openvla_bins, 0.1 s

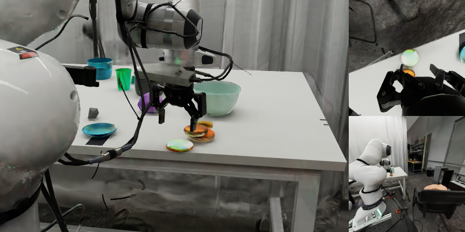R 6 29 1127, -5 94 35, -87 -21 44, 88. Camera 442, 0 -95 -33

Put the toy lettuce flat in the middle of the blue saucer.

130 129 127 127 129 127 255
